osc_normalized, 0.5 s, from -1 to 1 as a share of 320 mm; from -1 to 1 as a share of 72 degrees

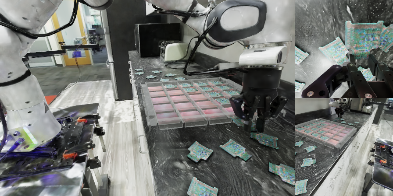R 674 -274 64, -3 -21 -98, 98 -22 2, 29. Camera 334 -521 324, 17 88 -45, 98 -21 -3

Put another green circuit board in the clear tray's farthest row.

[0.207, 0.227, -0.001, -0.002, 0.000, 0.633, 0.99]
